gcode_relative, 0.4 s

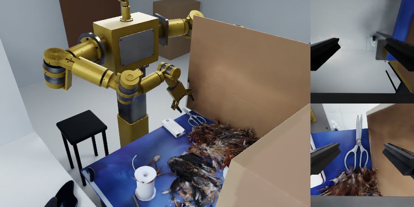R 246 192 96, 3 53 -85, 15 83 53, 89. L 349 489 143, 0 2 -100, 1 -100 -2, 91. Camera 1036 -784 966, -61 55 -56, 67 74 0

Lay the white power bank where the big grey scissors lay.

T1 G91 G1 X4.2 Y-8.1 Z-5.5 A-1.7 B-0.5 C-0.3 S91.0
